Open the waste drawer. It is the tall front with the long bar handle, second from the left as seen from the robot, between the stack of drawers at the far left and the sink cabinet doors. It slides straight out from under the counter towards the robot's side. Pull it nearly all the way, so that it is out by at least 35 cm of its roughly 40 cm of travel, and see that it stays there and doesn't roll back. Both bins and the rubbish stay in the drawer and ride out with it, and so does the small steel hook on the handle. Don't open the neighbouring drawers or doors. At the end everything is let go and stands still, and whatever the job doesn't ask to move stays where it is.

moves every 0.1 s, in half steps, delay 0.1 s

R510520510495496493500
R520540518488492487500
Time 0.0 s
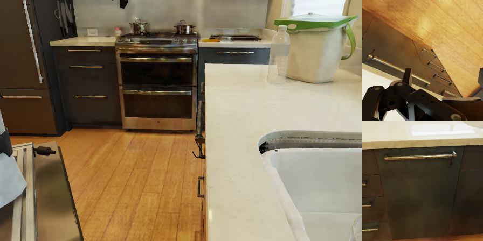C522 R459494426508596528447480582089e355446341

R533564528482486478490
R542582534476482470490
R540584533476482470492
R540584533475482471494
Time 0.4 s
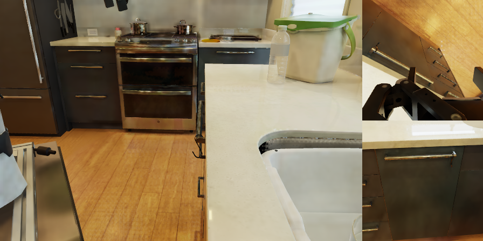C522 R463501430515596521441491580078e357443343

R543584533476480470494
R544576530477482472494
R545578529476482470494
R548580530476482470494
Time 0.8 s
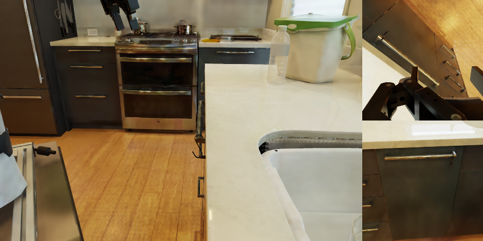C522 R468513435526596512434508575072e361439349

R549574527476484470495
R549578527476484470494
R551578530476484470494
R547574528477486472495
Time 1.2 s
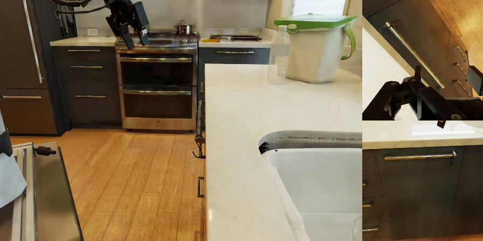C522 R475524440539592504430527566063e365435358

R548576530479486473494
R550578533480484472494
R548574532481486474495
R546578534481484474494
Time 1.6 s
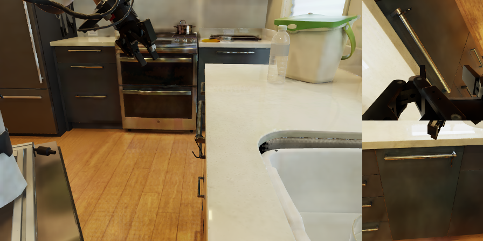C522 R481535444552586497430544556054e371432372

R548576537481484474494
R548568540483484476495
R552568542483484476494
R556566544481484474494
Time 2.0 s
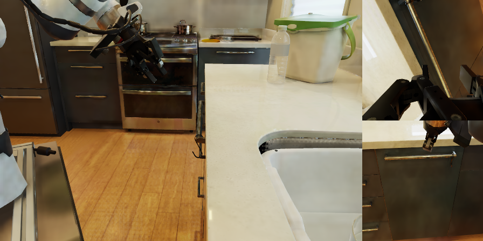C522 R487547447563577492433559544047e376432390

R553562541483484476495
R557562538480484472495
R563560534480484468495
R564556528478484466500e446638662
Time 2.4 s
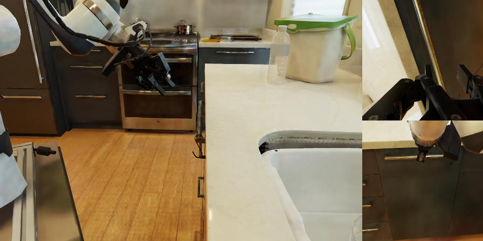C522 R494558453570571491435568534038e380438408

R571562523473482463500e432672666
R575562523473482463500
R573560524474482464500
R560546519481486470500
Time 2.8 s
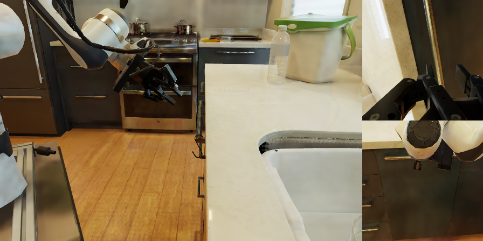C522 R501566456579560490443579522036e375454426

R556540517483486473500
R552532514487486478500
R549528514487488482500
R545526512488490484500
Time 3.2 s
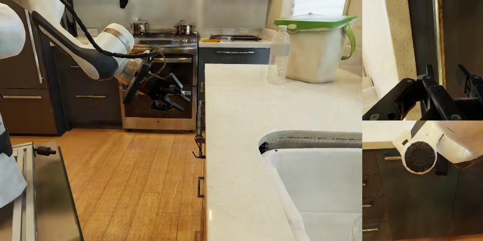C522 R507571457586550490451586513036e369474438

R540524511491490487500e490610534
R533522511493492490500
R530520511493492490500
R527520510494492492500e494586519
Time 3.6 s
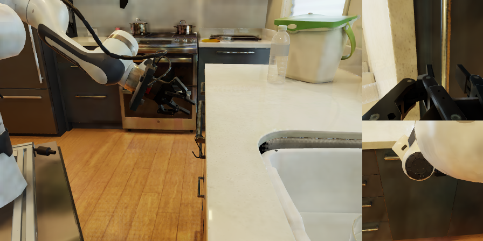C522 R512574458589545490456589507036e368485442

R526520509494492492500
R522518507497494492500
R517514507498496494500
R513512508
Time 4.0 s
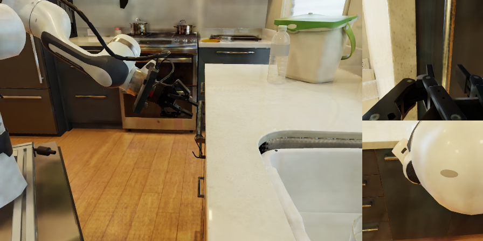C522 R514575458590542491458591503036e367492444

R509510509
R507510507
R506510505
R505508504
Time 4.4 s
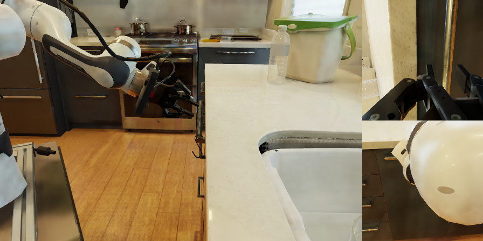C522 R515576458591541492459591503036e367495444

R504506502
R503504500
hold
hold
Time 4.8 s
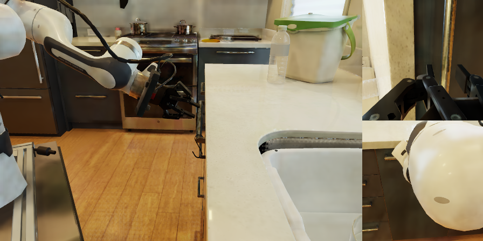C522 R516577459591541492459591503036e367497444

hold
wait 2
R510510500
R523520498
R532524497500498500500
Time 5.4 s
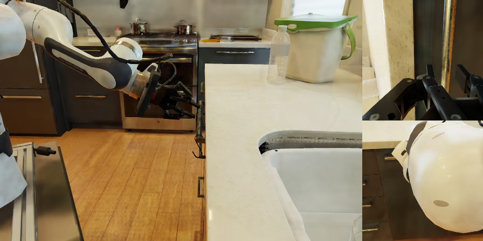C522 R516577459591541492459591503036e368499445

R538524498e522568514
R532516500499498498493
R523510501498498497493
R512504504496496498466
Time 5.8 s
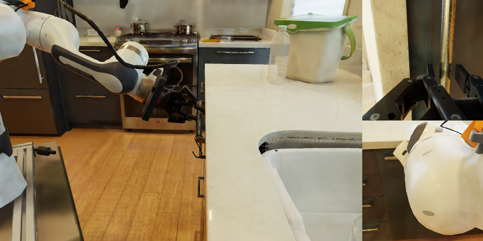C522 R521580458591542492459591504032e371505446

R505502504497496500472
R502498503497498500474
R501498502497498500483
R487498502497498500485
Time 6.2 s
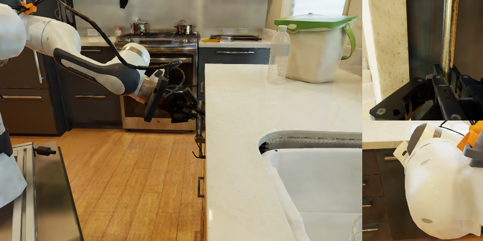C522 R522581458591541493459591504016e371507447

R473498504497498500485
R446498507497498500485
R417498508
R388498511
R364500513
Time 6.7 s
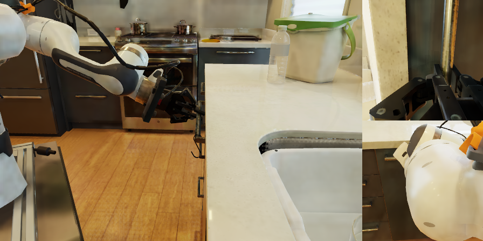C522 R520581458591540493460592503016e369506446

R356500512
R352500512
R352500512502500506490
R354500513500500507490
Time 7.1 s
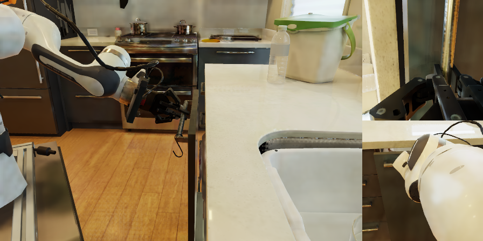C522 R506581459592538493462593502016e359498440

R384500509500500507490
R387500510500500507490
R387500510499502508490
R381500509499502508490
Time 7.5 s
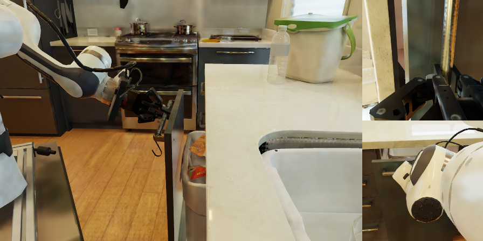C522 R492581460592538494462593503016e351488433

R397500507499502508490
R388500508499500508490
R381500509499500508490
R372500510499500508490
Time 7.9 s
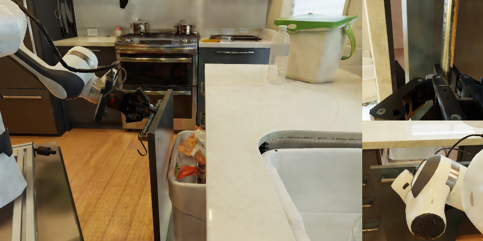C522 R481581461592538493462593503016e348480427

R388500508499500508490
R382500510499498508490e488426435
R379500510499498508490e490428434
R372500510497498507490
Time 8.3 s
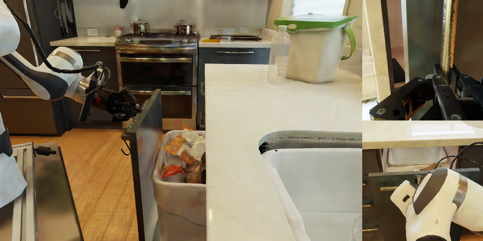C522 R469581462592538493462593504016e345473420

R391500509497498507490
R385500508497498507490
R381500509497498507490
R374500509496500508490
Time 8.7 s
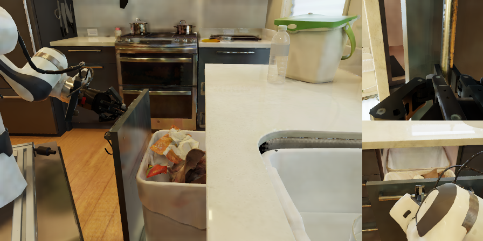C522 R457581463592538494463593504016e342469413

R393500508496500508490
R393500508496500508490e506452457
R397500507496498508490e505458459
R403500508496498508490
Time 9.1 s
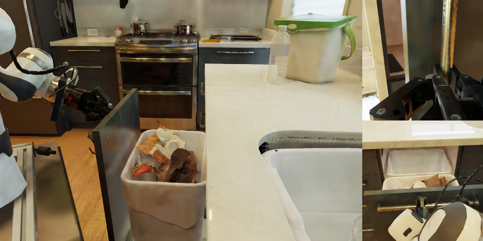C522 R446581464592538493462593504016e341465408

R409500506496498508490
R423500506496500508490
R430500506496500508490
R436500504495500506490
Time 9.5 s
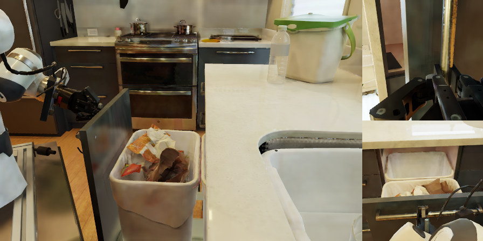C522 R437581465592538494462592505016e340464404

R441500503495500506490
R443500503495498506490
R443500503496498508490
R443500503496498508490
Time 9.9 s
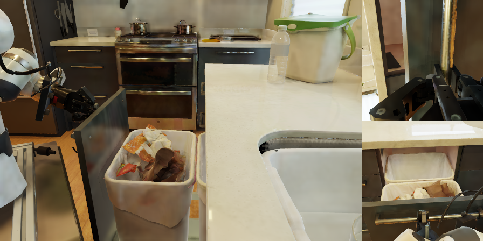C522 R434581465592538493462592505016e340463404

R441500503496498508490
R443500503496498508490
R448500503496498508490
R452500502496498508490
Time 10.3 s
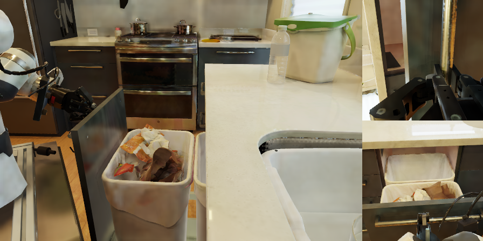C522 R432581465592538493462592505016e340463403

R457500501495498506490
R460500502495498506490
R462500502495498506490
R467500502495498506490
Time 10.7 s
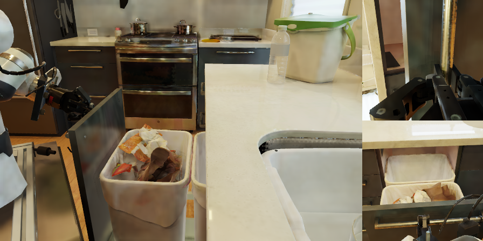C522 R430581465592538493462592505016e340462402

R472500503496498505490
R481500501
R490500500
hold
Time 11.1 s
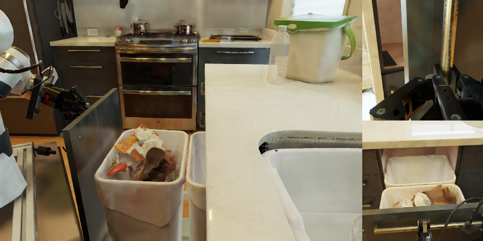C522 R426581465591540494460591503016e341460402

R504498499
R506498498
R509498499
R509498499
R509498499
R509498499
R509498499
R509498499
R509498499
R503498498499500498520
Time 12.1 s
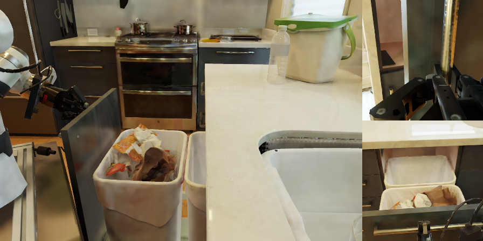C522 R425581466591541494459591503016e341459401

R497498500499500498520
R493496500500500500520
R490494500502502499512
R472486498502502499512
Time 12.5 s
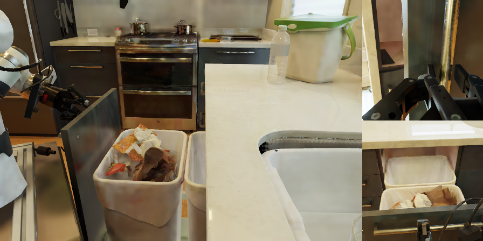C522 R425581466591541494459591501035e342459401

R453476496503504498509
R438468495503504498538
R435464495503504498531
R441466493502504499528
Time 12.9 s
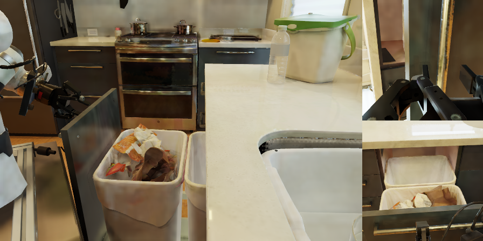C522 R419578467591541494459591501052e342458399

R457472491502504499519
R458466493502504499524
R455460493502504499515
R465466493503504498513e505482472
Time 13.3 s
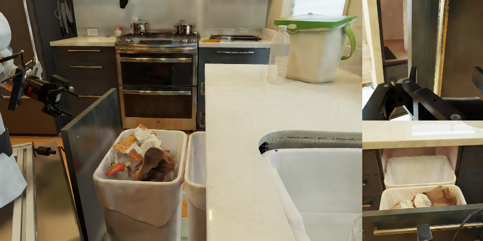C522 R412574468591541494459591501079e343455396

R477474492504504499506e501488477
R491482491
R504486492
R507488493
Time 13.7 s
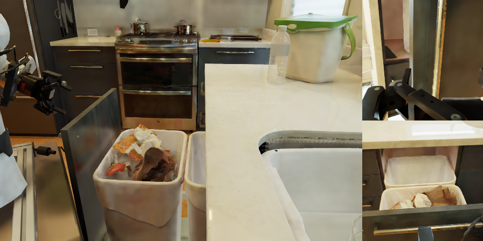C522 R408572468591542494458591501089e343453394

R507490493
R504492492
R503494493
R501498494
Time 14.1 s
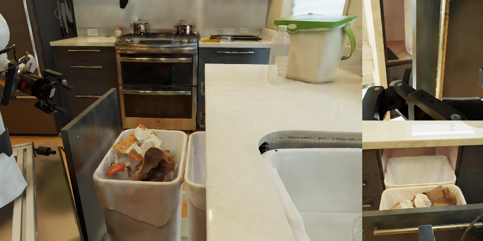C522 R408571467591541493459591502089e343453393

R501500494
R502502496
hold
hold
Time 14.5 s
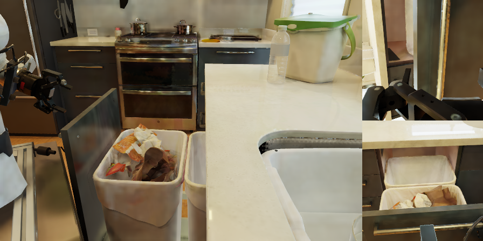C522 R408571467591541493459591502089e343453393

hold
hold
hold
hold
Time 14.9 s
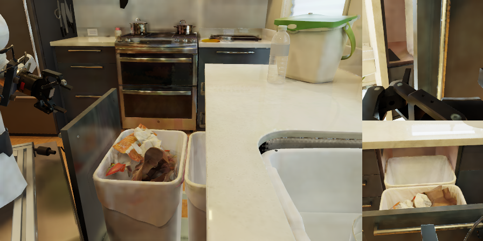C522 R408571466591541493459591503089e343453393

hold
hold
hold
hold
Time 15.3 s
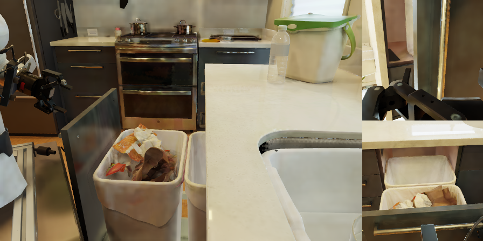C522 R408571466591541493459591503089e343453393

hold
hold
hold
hold
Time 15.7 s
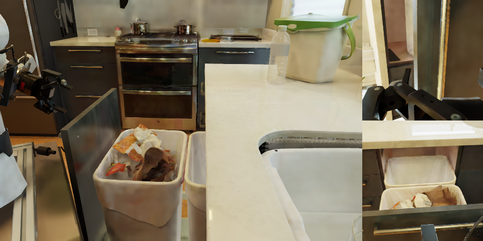C522 R408571466591541493459591503089e343453393

hold
hold
hold
hold
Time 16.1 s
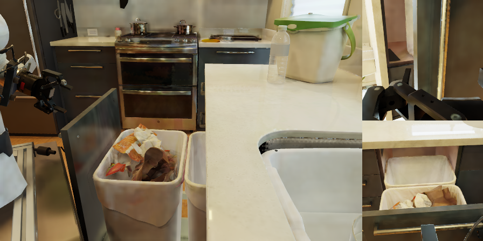C522 R408571466591541493459591503089e343453393

done
